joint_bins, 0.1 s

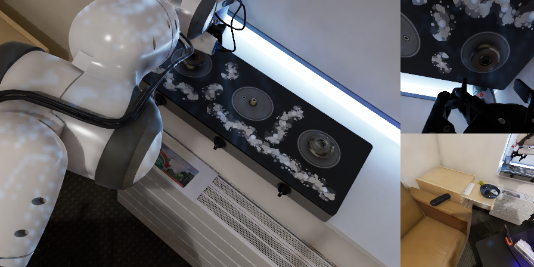R joints -32 58 6 -61 -7 141 2, 765 -415 176, 33 -18 -93, 48 88 0, 86. Camera -3 -211 885, 54 -21 -82, -10 -98 18

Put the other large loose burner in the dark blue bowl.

128 130 128 128 128 130 128 243
